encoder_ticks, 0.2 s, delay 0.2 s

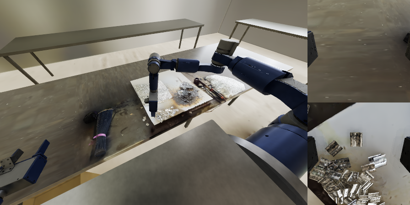R joints -7 73 6 -80 82 92 -2, 462 -190 66, 0 0 -100, 89 -45 0, 83. L joints -71 -12 166 -153 76 83 -104, 450 398 135, 93 0 -36, -1 -100 -1, 86. Torso joints 557. Base. Head -25 50. Camera 114 -28 594, 58 -28 -76, -42 -91 0
1964,2876,2114,1142,2984,3094,2031,83,1244,1910,3932,311,2910,2993,869,86,557,0,0,2048,1764,2616

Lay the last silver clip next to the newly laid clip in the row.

1957,2886,2114,1148,2977,3089,2031,64,1244,1910,3932,311,2910,2993,869,86,557,0,0,2048,1764,2616
